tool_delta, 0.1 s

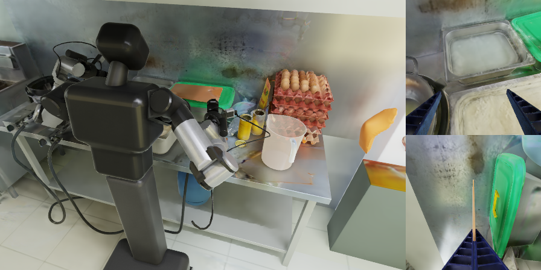R 49 638 1118, 8 -2 100, 3 100 1, 3. L -524 610 1330, 40 54 74, 87 3 -49, 103. Camera 886, 0 61 79, 100 0 0

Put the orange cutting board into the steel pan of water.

R486506521496500497497
